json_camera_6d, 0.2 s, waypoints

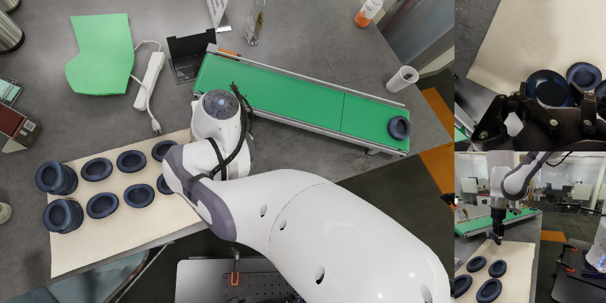R -89 3 749, -22 27 94, -57 74 -35, 77. Camera 818, 9 -32 -94
{"arm": {"position": [-0.089, 0.003, 0.749], "rotation": [0.789, 0.615, 0.010, -0.573, 0.742, -0.348], "gripper": 0.077}}

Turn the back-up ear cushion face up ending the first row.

{"arm": {"position": [-0.093, -0.017, 0.744], "rotation": [0.819, 0.514, 0.253, -0.430, 0.844, -0.321], "gripper": 0.038}}
